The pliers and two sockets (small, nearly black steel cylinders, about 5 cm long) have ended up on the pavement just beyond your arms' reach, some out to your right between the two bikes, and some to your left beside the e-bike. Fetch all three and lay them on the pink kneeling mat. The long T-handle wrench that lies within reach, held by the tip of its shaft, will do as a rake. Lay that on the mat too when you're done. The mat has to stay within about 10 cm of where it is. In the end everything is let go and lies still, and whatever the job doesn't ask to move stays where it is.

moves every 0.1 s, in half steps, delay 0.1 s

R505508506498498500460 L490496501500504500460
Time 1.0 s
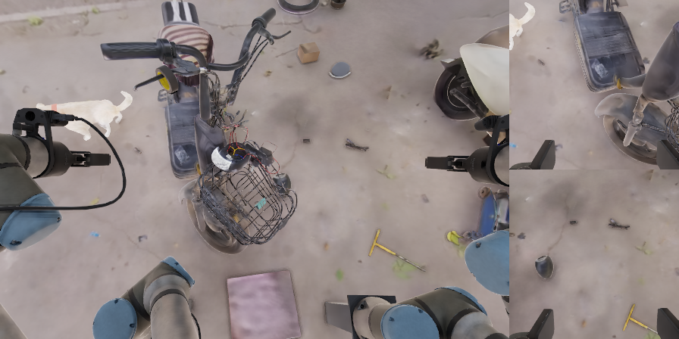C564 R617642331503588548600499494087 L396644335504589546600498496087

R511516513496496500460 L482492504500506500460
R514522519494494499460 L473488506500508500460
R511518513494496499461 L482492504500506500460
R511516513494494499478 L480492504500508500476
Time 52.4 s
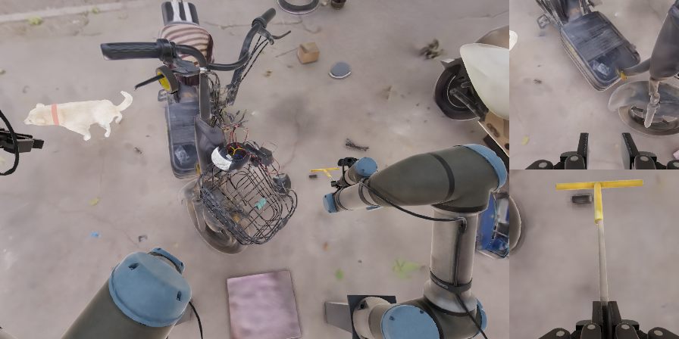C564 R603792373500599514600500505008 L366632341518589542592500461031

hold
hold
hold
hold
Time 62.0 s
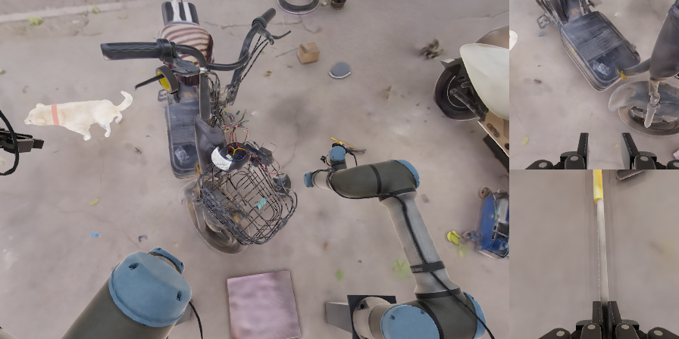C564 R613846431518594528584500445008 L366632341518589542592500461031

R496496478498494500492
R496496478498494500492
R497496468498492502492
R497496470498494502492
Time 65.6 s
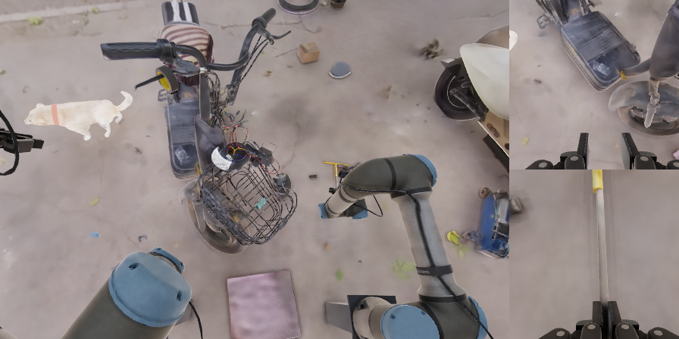C564 R617846384505598521598500479008 L366632341518589542592500461031

R508498477498494500492
R511498469498492502492
R509498469498492502492
R509498469498494502492
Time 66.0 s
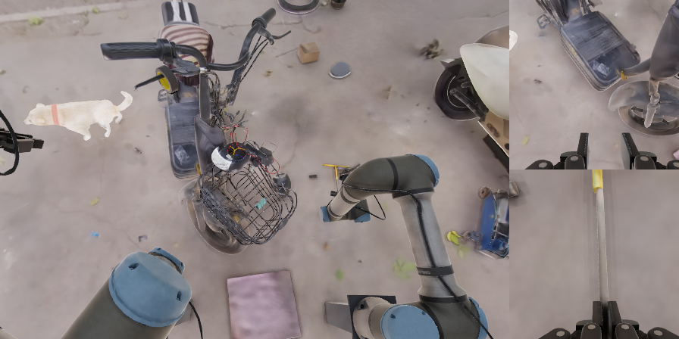C564 R619846379504598520598500483008 L366632341518589542592500461031

R509498469498494500492
R508496479
R508496479498494500492
R510496477498494500492
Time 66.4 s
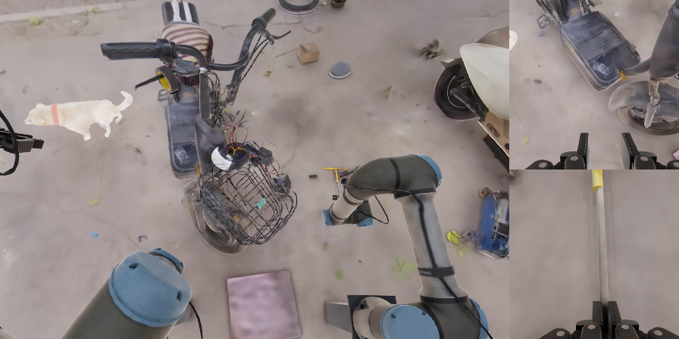C564 R620846374503598519599500486008 L366632341518589542592500461031

R513498471496492500492
R513498469498494500492
R513498469498492500492
R511498469498492502492
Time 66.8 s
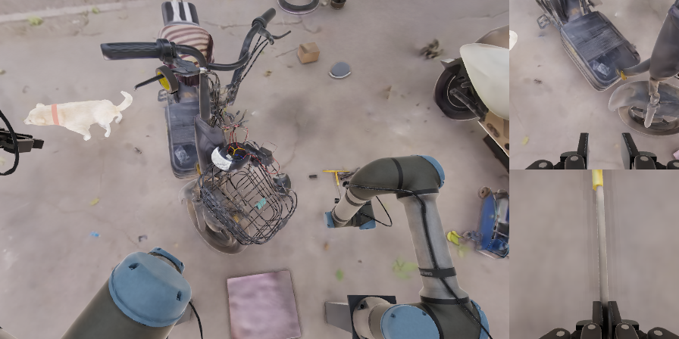C564 R622846369502598518600500490008 L366632341518589542592500461031

R508500479
R508498479498496500492
R510498477498496500492
R515498469496494500492
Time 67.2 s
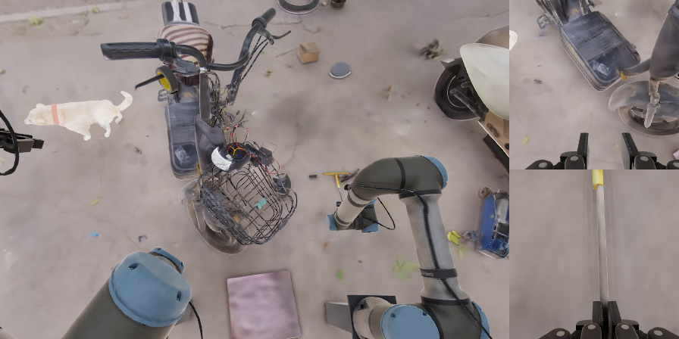C564 R624846365501599517600500494008 L366632341518589542592500461031

R515498469498492500492
R515498469498492500492
R515498469498492500492
R510500477
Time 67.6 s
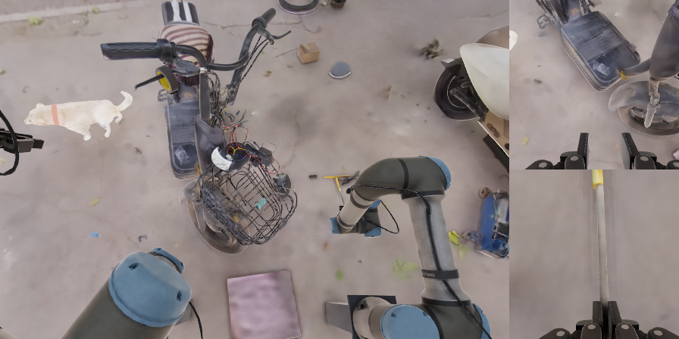C564 R627846360500599516600500499008 L366632341518589542592500461031

R508500481
R507500485498496500492
R510500483
R508500483
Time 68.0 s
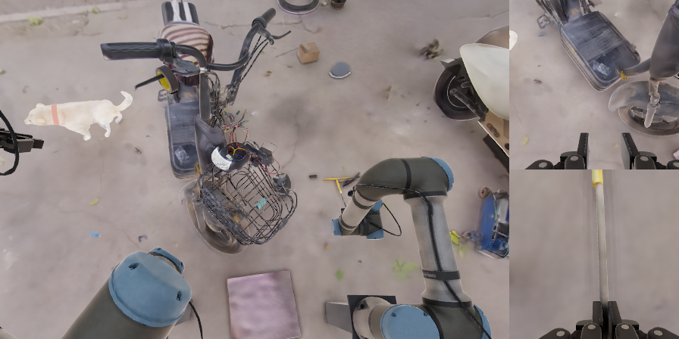C564 R628846357500599515600500501008 L366632341518589542592500461031

R505500486
R503500490498498500492
R502476504
R501450514
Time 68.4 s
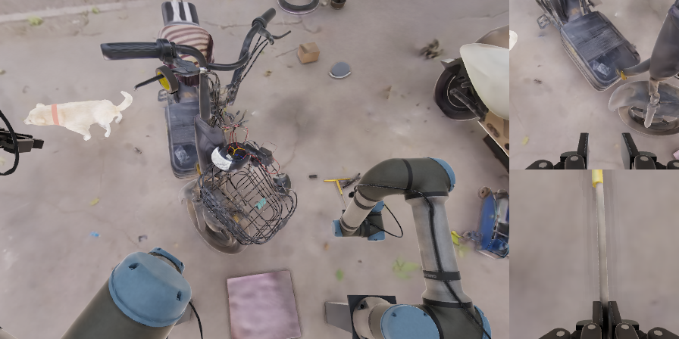C564 R629845355500599514600500503008 L366632341518589542592500461031

R499412538
R498394552
R498386570
R497390578
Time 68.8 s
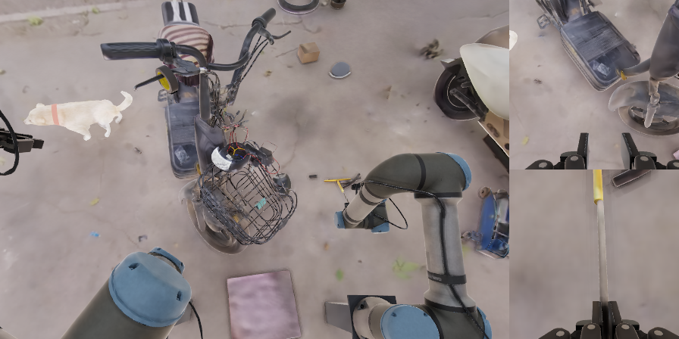C564 R629831362500599513600500503009 L366632341518589542592500461031

R498386566
R498376548
R499370510
R499372486
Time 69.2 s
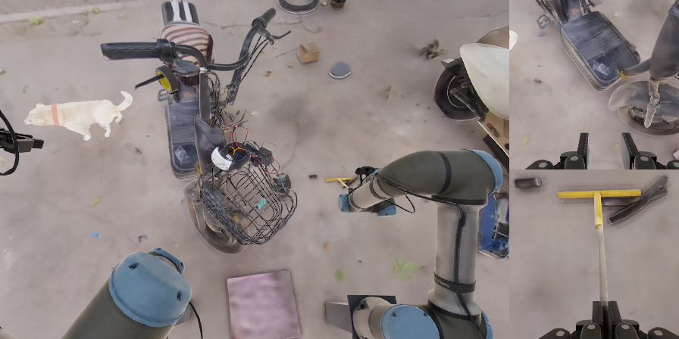C564 R629809373500599513600500503008 L366632341518589542592500461031

R499394468
R498416472
R500456482
R499480492
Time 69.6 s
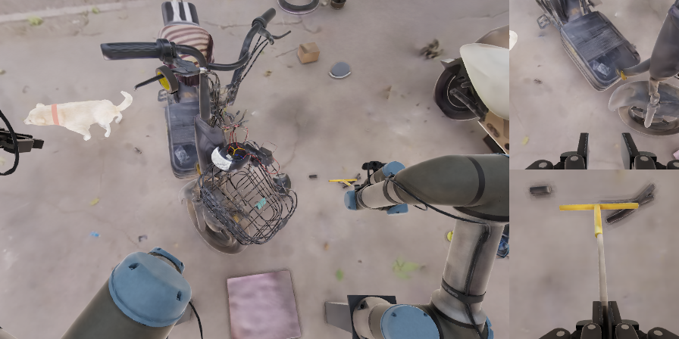C564 R629792368500599513600500503008 L366632341518589542592500461031

hold
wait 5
R490484481498498500492
R479468464494498499492
R463442437488496501492
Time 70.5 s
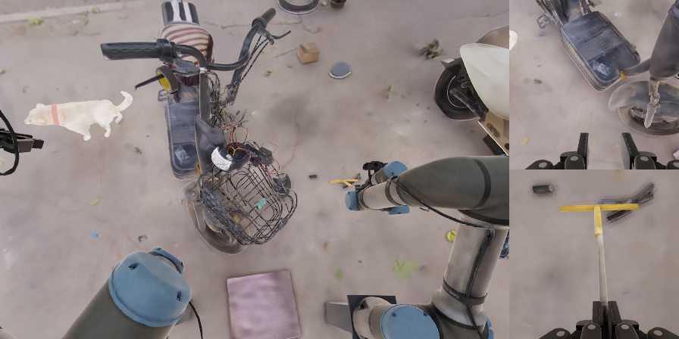C564 R628789366500599512600500503008 L366632341518589542592500461031

R454430424486496501492
R447418411486494499492
R445418411488494499492
R447418411490494499492
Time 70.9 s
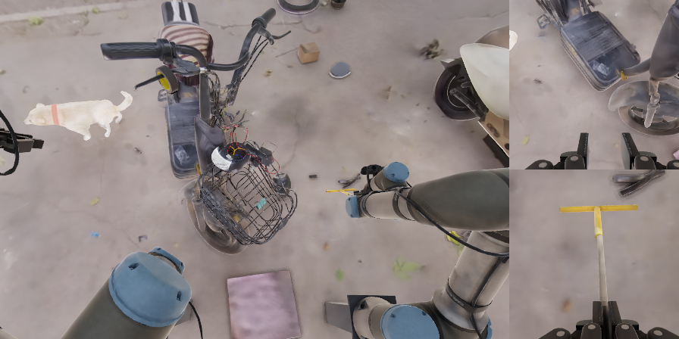C564 R620776352500600504600500506008 L366632341518589542592500461031

R447418411492494499492
R447418411494494499492
R447418413496494500492
R447420411498494500492
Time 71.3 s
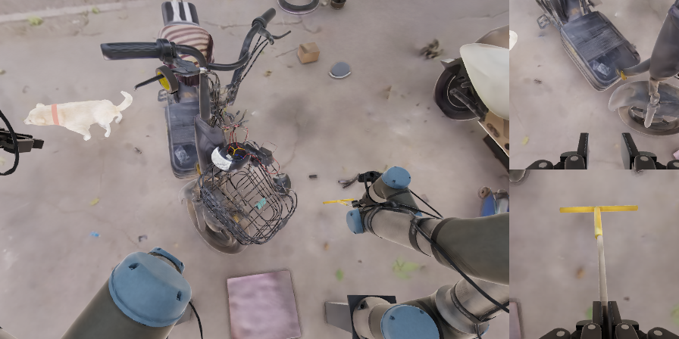C564 R610761335500600499599500510008 L366632341518589542592500461031

R445418411498492500492
R445418411498492500492
R445418411498490500492
R447420411500490500492
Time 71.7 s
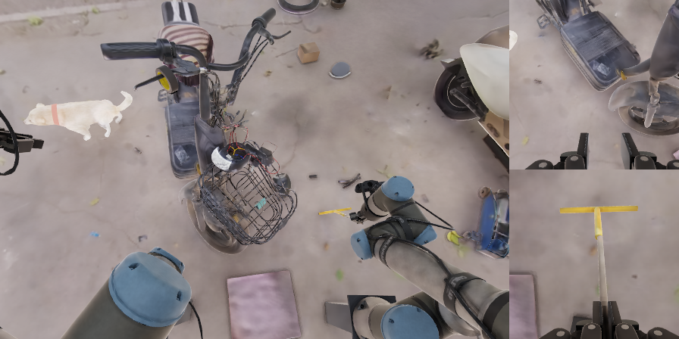C564 R599744317500600497599500516008 L366632341518589542592500461031

R447418411500488500492
R447418411500488500492
R447418411500486500492
R447420411498484500492
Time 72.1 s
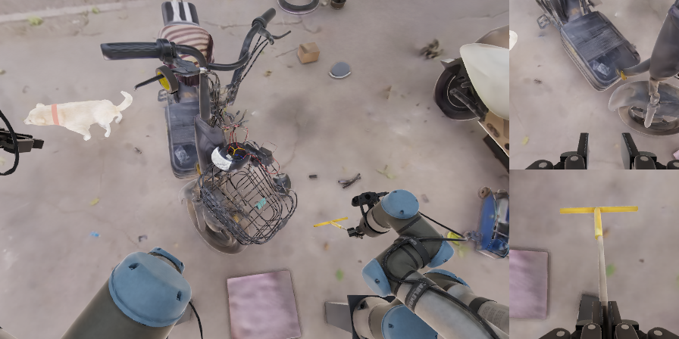C564 R590731303501600497597500522008 L366632341518589542592500461031

R447420411498482500492
R445418411496480500492
R445416411496480500492
R447418413494478497492
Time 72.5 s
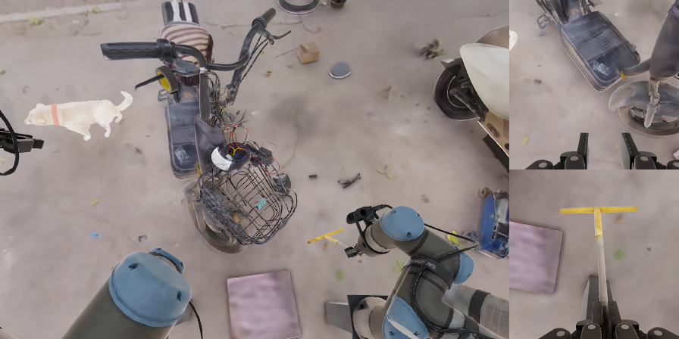C564 R581716286502600496594500534008 L366632341518589542592500461031

R449418413494476497492
R458432428494478497492
R465446441494482497492
R480472470496492498492
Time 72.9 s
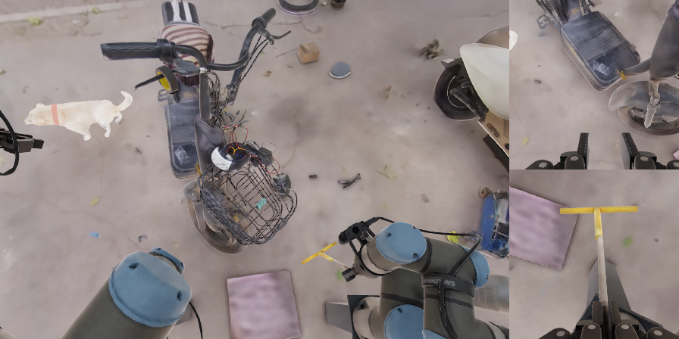C564 R572703271504600492589500546008 L366632341518589542592500461031

R491488487
hold
hold
R496500502
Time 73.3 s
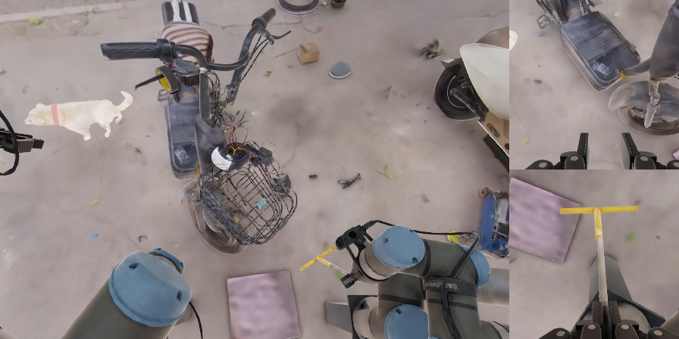C564 R571700269505599491587500549008 L366632341518589542592500461031

R484502503
R465508505502502500492
R447516506504504498492
R431524506504504498492
R419534503504506496492
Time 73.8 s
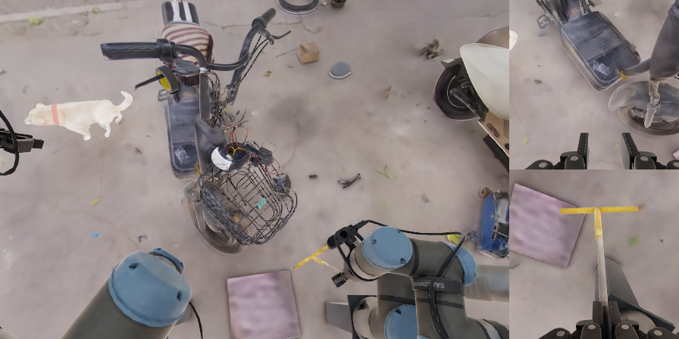C564 R564702269505600492588499547008 L366632341518589542592500461031

R406544500504506496492
R398554493506508497492
R391564489506508499492
R389576480508510499492
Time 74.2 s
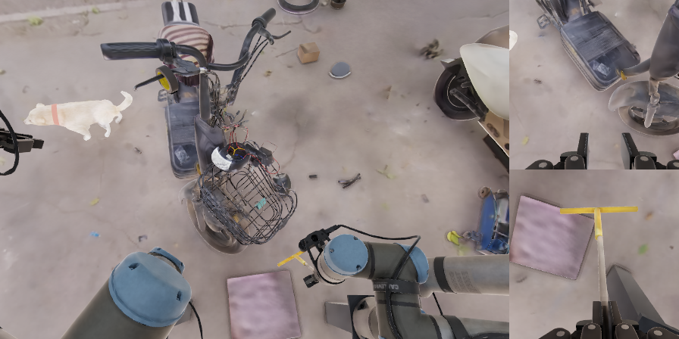C564 R546710269506600495590497543008 L366632341518589542592500461031

R388588472508510499492
R393598463508510499492
R399606457508510499492
R408614450508512501492
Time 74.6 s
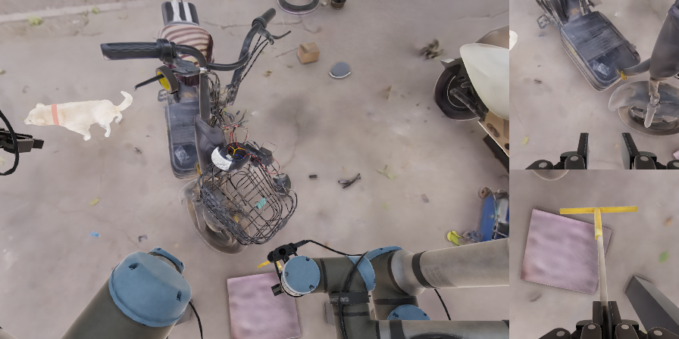C564 R525726263506600500593494537008 L366632341518589542592500461031

R418622445510512501492
R433626440508512503492
R447628437508512501492
R461626438508512503492
